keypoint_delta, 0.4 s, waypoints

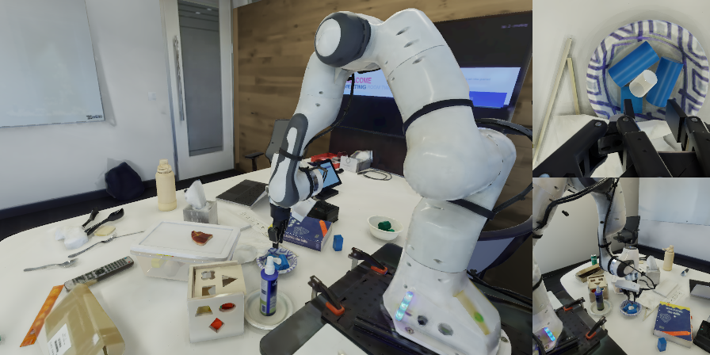R 61 557 836, -1 100 3, -45 2 -89, 35. Camera 659, 1 34 94, 100 -3 0

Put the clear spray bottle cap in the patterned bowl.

R502432497505501497501499489
